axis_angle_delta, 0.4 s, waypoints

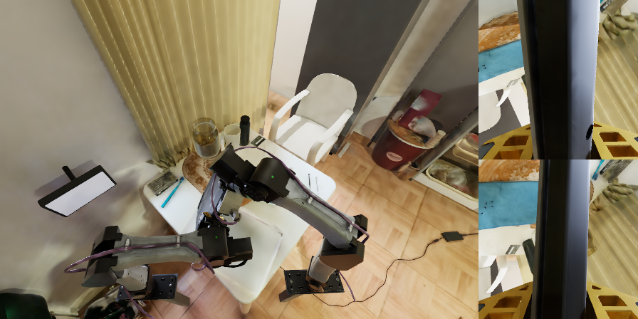R 238 -9 345, 59 27 -77, 8 92 39, 26. L 174 62 212, 84 16 -52, 10 90 43, 25. Camera -114 -24 888, 63 -2 -78, -3 -100 0

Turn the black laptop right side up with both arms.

right position: 0.2 0.3 0.1; rotation: 0.81 -0.58 -0.10 1.5; gripper: 0.8
left position: 0.3 -0.4 0.7; rotation: -0.58 -0.79 -0.19 2.4; gripper: 0.8
